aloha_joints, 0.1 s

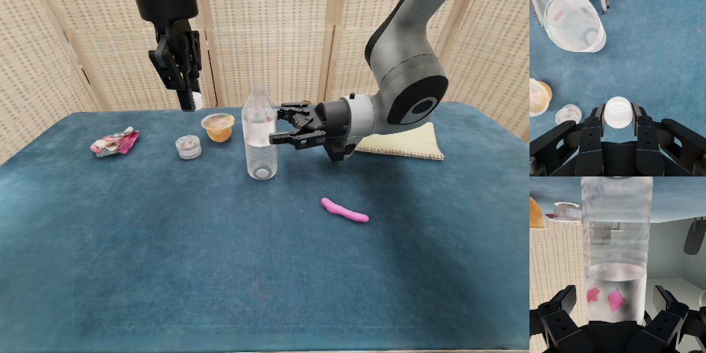R joints -11 45 10 -110 76 91 -19, 523 -16 125, -14 99 -1, -99 -14 -1, 85. L joints -29 -3 13 -135 1 132 33, 471 112 217, -1 0 -100, -100 8 1, 29. Camera 93 -17 375, 74 2 -67, 0 -100 -3
[-0.504, -0.047, 0.223, -2.360, 0.012, 2.301, 0.575, 0.34, -0.197, 0.786, 0.173, -1.917, 1.320, 1.593, -0.337, 1.00]

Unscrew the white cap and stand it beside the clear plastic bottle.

[-0.490, -0.036, 0.234, -2.423, 0.011, 2.377, 0.601, 0.00, -0.205, 0.788, 0.169, -1.914, 1.310, 1.583, -0.334, 1.00]
